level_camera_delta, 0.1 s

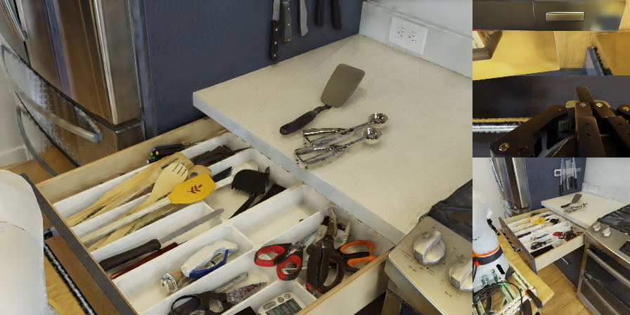R -400 757 733, 29 93 23, -62 0 78, 0. Camera 670, 0 58 82, 100 0 0

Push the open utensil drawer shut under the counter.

R503501502500500500501
